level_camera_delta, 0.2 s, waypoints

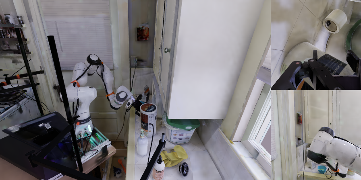R 109 791 1061, 72 58 -38, 62 -79 -2, 58. Camera 892, 0 46 89, 100 0 0

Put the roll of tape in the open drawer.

R562512506505499483501
